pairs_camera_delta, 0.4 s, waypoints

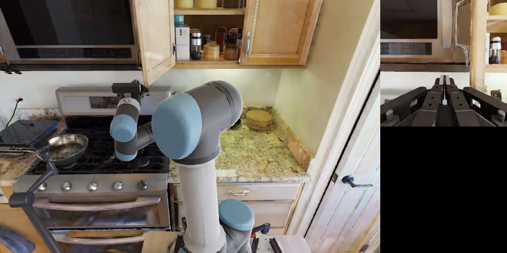R -222 -174 886, -5 -65 76, 100 -3 5, 1. Camera 820, 0 -86 -52

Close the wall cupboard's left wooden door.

position x=+4 y=-1 z=+0 rotation rx=-0.1 ry=+0.6 rz=+0.4 grip=-1
